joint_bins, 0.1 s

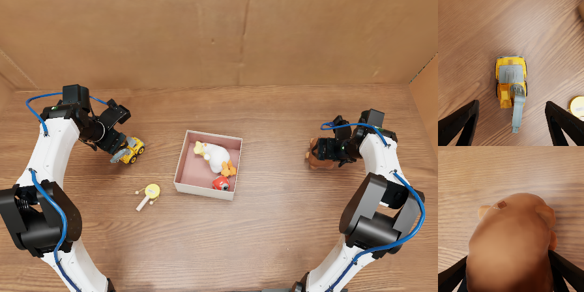R joints -25 120 90 -49 -21 -20, 428 -385 81, 32 24 -92, 1 -97 -25, 68. L joints 8 119 102 -58 14 44, 462 276 134, 27 -22 -94, -61 -79 1, 67. Camera 51 -33 903, 44 -1 -90, -2 -100 0

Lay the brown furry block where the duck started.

128 129 125 133 128 129 170 128 128 128 128 128 128 187
